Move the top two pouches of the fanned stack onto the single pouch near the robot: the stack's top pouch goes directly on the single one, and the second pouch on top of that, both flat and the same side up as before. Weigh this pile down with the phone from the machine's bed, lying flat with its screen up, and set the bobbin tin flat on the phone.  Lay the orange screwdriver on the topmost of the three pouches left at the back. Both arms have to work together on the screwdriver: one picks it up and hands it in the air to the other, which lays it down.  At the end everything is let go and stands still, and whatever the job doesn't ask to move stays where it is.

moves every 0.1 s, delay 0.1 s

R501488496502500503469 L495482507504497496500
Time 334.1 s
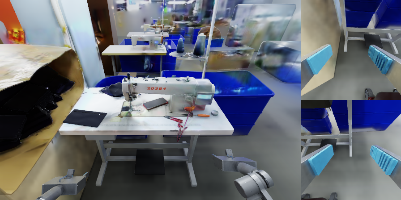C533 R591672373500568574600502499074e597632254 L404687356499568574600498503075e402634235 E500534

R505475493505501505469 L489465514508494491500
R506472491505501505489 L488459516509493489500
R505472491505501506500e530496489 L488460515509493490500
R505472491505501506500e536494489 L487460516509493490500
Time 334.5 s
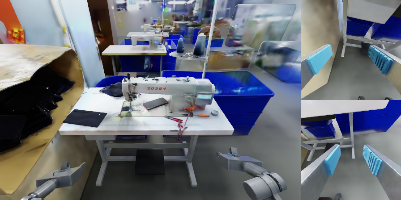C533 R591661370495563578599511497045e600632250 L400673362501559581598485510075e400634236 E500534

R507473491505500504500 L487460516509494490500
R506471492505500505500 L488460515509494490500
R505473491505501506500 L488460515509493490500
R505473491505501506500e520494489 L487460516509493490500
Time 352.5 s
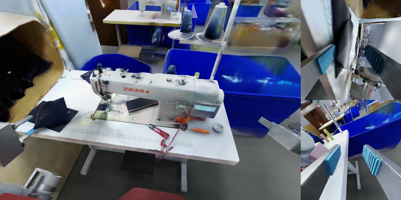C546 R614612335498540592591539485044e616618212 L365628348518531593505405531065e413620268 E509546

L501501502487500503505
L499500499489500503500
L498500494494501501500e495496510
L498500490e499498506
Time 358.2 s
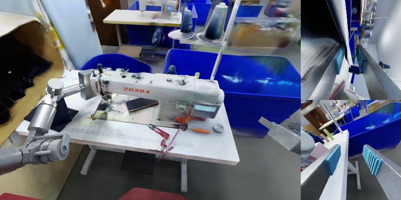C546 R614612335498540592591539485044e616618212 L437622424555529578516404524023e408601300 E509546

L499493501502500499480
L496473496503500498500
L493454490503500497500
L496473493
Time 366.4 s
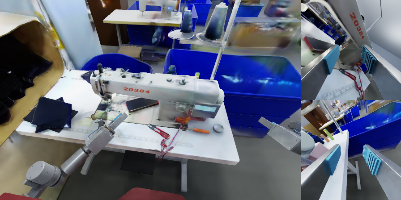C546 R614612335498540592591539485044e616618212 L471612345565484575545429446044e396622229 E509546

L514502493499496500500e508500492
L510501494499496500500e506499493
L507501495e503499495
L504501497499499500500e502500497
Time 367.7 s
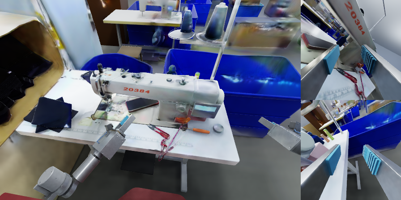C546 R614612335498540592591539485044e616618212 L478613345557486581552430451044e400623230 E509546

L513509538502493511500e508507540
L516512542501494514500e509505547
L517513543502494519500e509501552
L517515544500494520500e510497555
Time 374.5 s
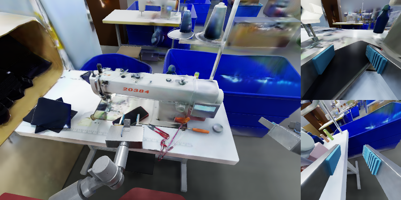C546 R614612335498540592591539485044e616618212 L474633360505521598600500495065e414625257 E509546

L491503488
L492503490e499502481
L492504490e501501479
L492503488499499500500
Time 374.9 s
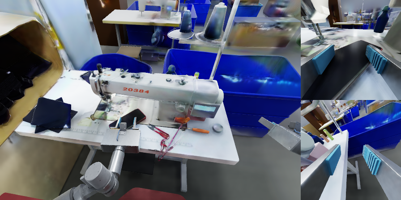C546 R614612335498540592591539485044e616618212 L471633356505521598600500495065e411625252 E509546

L491503488
L491503488
L493503490
L493504489499499500500e500499482
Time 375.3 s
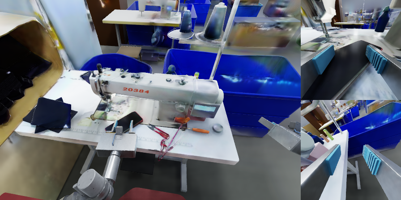C546 R614612335498540592591539485044e616618212 L467633352504521598600500495065e408626246 E509546

L492503488e500499479
L491504488
L491504488
L493503489
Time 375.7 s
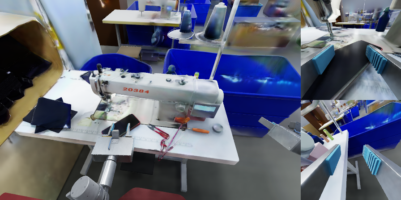C546 R614612335498540592591539485044e616618212 L464633347504521598600500496065e407625239 E509546

L493503489499499499500e499498483
L492503488e499497481
L492503489
L493503490
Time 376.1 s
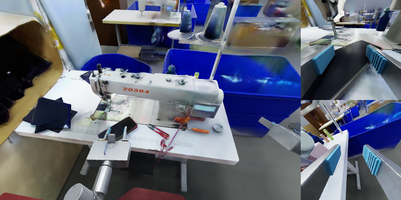C546 R614612335498540592591539485044e616618212 L461633343503521598600500497065e405624233 E509546

L494503491
L494503492e501497487
L497503495e504498488
L499487498
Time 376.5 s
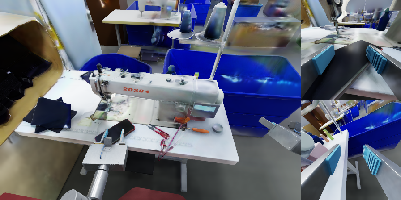C546 R614612335498540592591539485044e616618212 L458633340503521598600500497065e403624229 E509546

L499471499
L500482499
L501496500
hold
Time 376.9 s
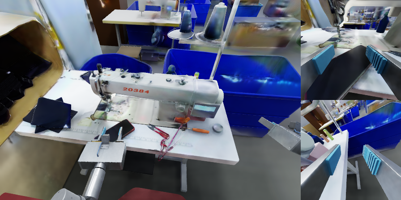C546 R614612335498540592591539485044e616618212 L457628339503522597600500497065e404623228 E509546

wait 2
L501499500e502500499
L505498500501501498500e502500498
L510498501502504496500e499499497
L515496501503506494500e497499496
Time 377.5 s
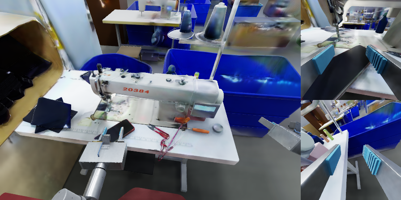C546 R614612335498540592591539485044e616618212 L459627339505522598600498496065e405623227 E509546

L519495500503508492500e497498495
L523494499504510490500e496498494
L526493497504511488500e495498493
L528492493503513488500e495497493
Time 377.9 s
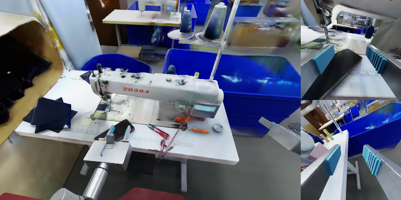C546 R614612335498540592591539485044e616618212 L468625339520514597597484482065e403622225 E509546

L529491490503514487500e494497492
L529491486502514486500e494496492
L528491482501515486500e494496491
L527490479501517485500e493496491
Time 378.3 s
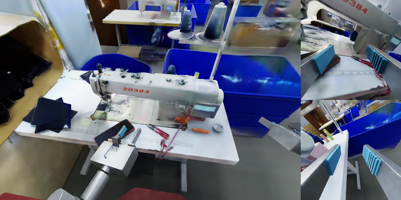C546 R614612335498540592591539485044e616618212 L481621334542504591586466462065e401621222 E509546

L525490476500517486500e493496491
L523491473499516487500e494496492
L520491471498516487500e494495492
L517492470498516489500e494495492
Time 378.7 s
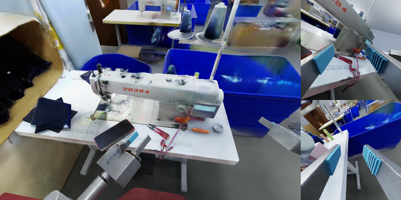C546 R614612335498540592591539485044e616618212 L491616323564493577564448443065e398619218 E509546

L513492471497514489500e495496493
L510491473497513491500e495496494
L507493476497511492500e496497495
L505495480499509495500e497497496
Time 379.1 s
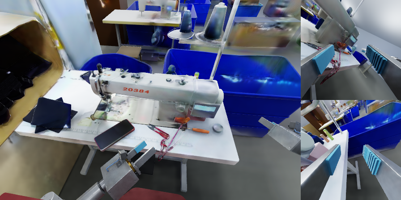C546 R614612335498540592591539485044e616618212 L497613311577486562542437434065e396618215 E509546

L503496485498507495500e498498497
L502498492500504498500e499499498
L501499497e500500499
hold
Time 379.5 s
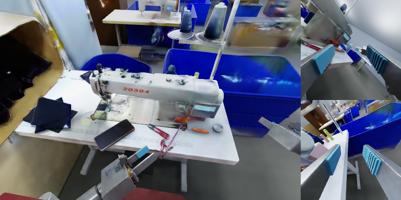C546 R614612335498540592591539485044e616618212 L498612305581482555532434432065e395617214 E509546

hold
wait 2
L497502501498499499500e500499498
L489511505493499498500e500498496
L479522510487499496500e499496494
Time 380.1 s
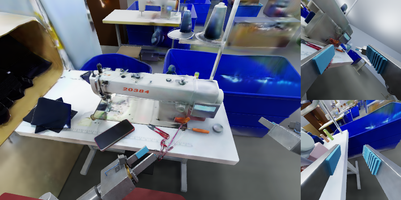C546 R614612335498540592591539485044e616618212 L497613306581483556532432434065e395616214 E509546

L468529513483498494500e498495492
L458533515480497492500e498493490
L448535515478495490500e498491488
L441531514478493488500e498490487
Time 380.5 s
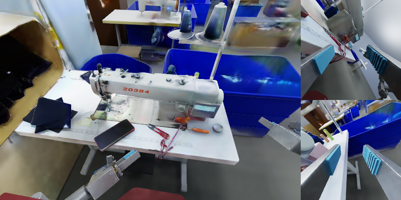C546 R614612335498540592591539485044e616618212 L482626311578491562525414456065e393614210 E509546

L436527512478492487500e498490487
L436521509481491488500e499490487
L441514506484491489500e499491489
L448508503487492489500e500492491
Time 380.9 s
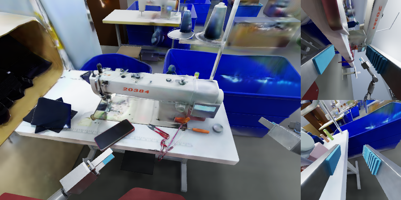C546 R614612335498540592591539485044e616618212 L455637316569499572511401488065e393610205 E509546

L459505501491494492500e500494493
L476502500495496495500e500497496
L492500500e500499499
hold
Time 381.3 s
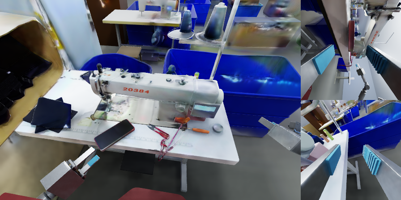C546 R614612335498540592591539485044e616618212 L441639317563501577501400500065e392607202 E509546

hold
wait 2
L508501509e500506507
L522501527e501515520
L523499530e501516523
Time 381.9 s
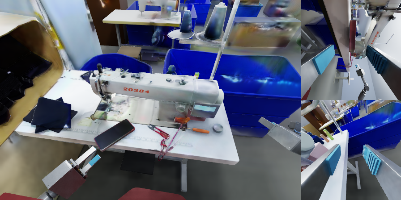C546 R614612335498540592591539485044e616618212 L443640319563501578500400502065e393608203 E509546

L511499515e501508512
L503499503
hold
hold
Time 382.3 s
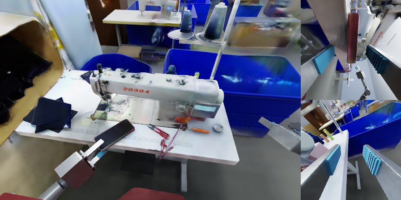C546 R614612335498540592591539485044e616618212 L448639325563500578499400501065e393612208 E509546

hold
L500500500500500500460
L500500500500500500460
L500500500500500500460
L500500500500500500471
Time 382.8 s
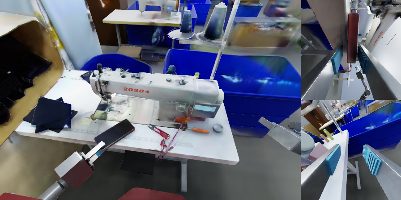C546 R614612335498540592591539485044e616618212 L448639325563500578499400501022e393612208 E509546

L500501500500500500487
L500500500500500500486
L500500500500500500486
L500478500
L500455500
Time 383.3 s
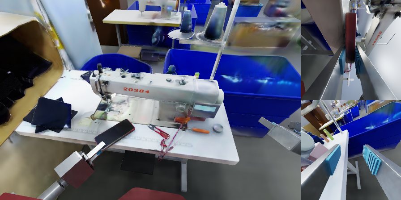C546 R614612335498540592591539485044e616618212 L448637326563500578500400501015e392612208 E509546

L499473499
L501495499
hold
hold
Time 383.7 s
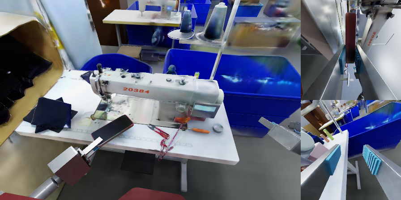C546 R614612335498540592591539485044e616618212 L447629325563501578501400501015e386609206 E509546

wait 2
L495501500e499499500
L481504501498499500490e497497498
L465506503496497500490e496495496
L452505502496497500490e496494495
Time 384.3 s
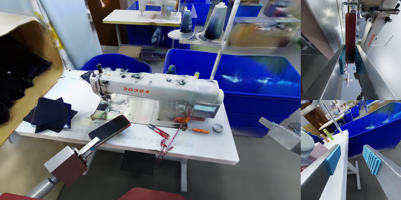C546 R614612335498540592591539485044e616618212 L442630326562502579500400503015e385608206 E509546

L445502501496496499490e496493494
L443497499497495499490e497493494
L448493497498496499490e497493494
L458492497498496499490e498495496
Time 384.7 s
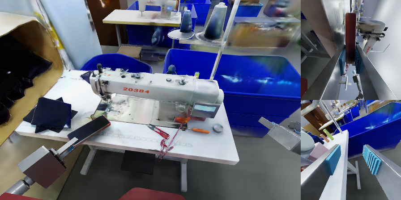C546 R614612335498540592591539485044e616618212 L419630326557506582498400509015e384605204 E509546

L475494498e499497497
L491497499e499499499
L498499500
hold
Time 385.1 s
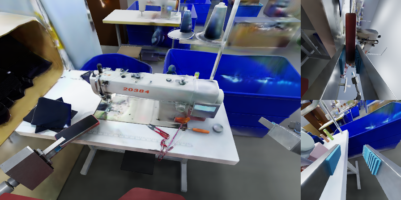C546 R614612335498540592591539485044e616618212 L410628325555507584497401510015e383604203 E509546

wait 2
L498499503501500501490e501502502
L493496511503500504490e505509510
L486493520504500507490e510518520
L477492528505499509490e514524530
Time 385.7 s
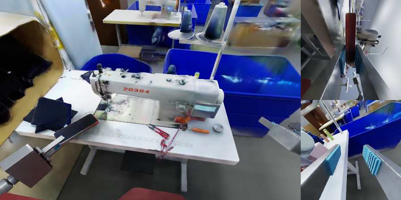C546 R614612335498540592591539485044e616618212 L408628328555508583501400508015e384607206 E509546

L467492534504496511490e517527539
L460491536502494510490e520527546
L453494535499491508490e522524552
L449496532497487505490e523519554
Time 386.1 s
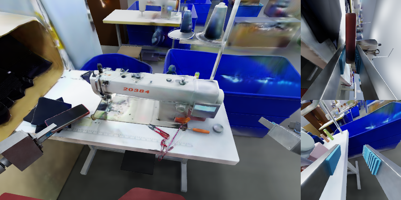C546 R614612335498540592591539485044e616618212 L393625342548513587515401506015e392617223 E509546

L450499525495486501490e523514553
L456502518493486496490e521508550
L463504514494487494490e519504544
L475505508495491494490e514501533
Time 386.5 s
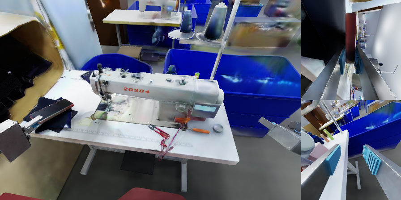C546 R614612335498540592591539485044e616618212 L373625352530520593512402518015e401623244 E509546

L487503504497494496490e508500519
L495500502e504500507
hold
hold
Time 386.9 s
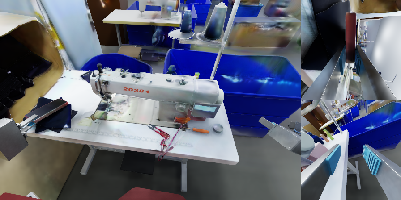C546 R614612335498540592591539485044e616618212 L367626354524522595506403522015e404623252 E509546

hold
hold
L500500501500501500524
L501499502500501500524
L501498503499500500526
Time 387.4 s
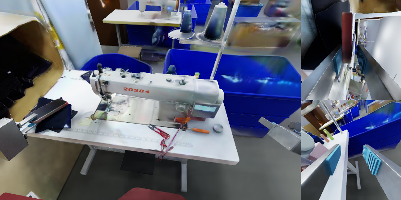C546 R614612335498540592591539485044e616618212 L368626354524522595506402521032e404623252 E509546

L501499502498500500515
L501500502496500501516
L500501502494500502512
L500502501489501503513
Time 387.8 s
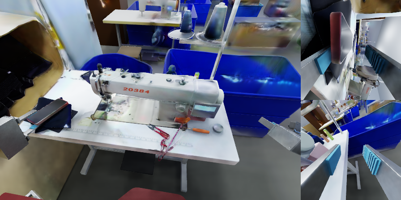C546 R614612335498540592591539485044e616618212 L368626355523526594506404526062e403623253 E509546

L500503500484501504510
L499501497485500505500
L498500495488500504500
L497501491493501502500e494498508
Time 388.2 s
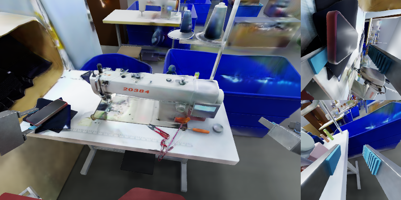C546 R614612335498540592591539485044e616618212 L368626354522546586510411544073e398622256 E509546

L497500488e501500502
L498500491
L498490490
L497481486
